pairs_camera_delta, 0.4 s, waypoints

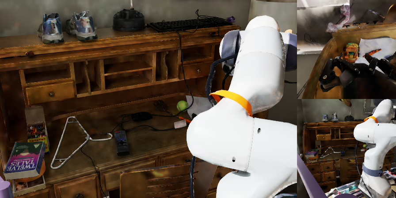R 479 20 1399, 6 75 66, -96 22 -16, 85. Camera 715, 0 -90 -43

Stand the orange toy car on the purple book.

position x=+6 y=+51 z=+46 rotation rx=+0.3 ry=+0.2 rz=+0.1
